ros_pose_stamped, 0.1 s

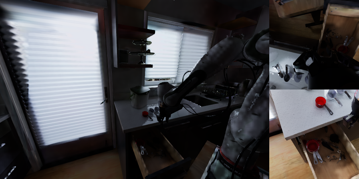R 392 22 57, -7 -13 -99, 15 98 -14, 56. Camera 36 606 525, 77 -58 -27, -60 -80 1
pose: {position: {x: 0.3920, y: 0.0224, z: 0.0567}, orientation: {x: -0.079, y: -0.994, z: 0.066, w: 0.029}}
gripper: {position: 0.0555}

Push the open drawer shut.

pose: {position: {x: 0.3627, y: 0.0586, z: 0.0572}, orientation: {x: -0.089, y: -0.994, z: 0.063, w: 0.018}}
gripper: {position: 0.0549}
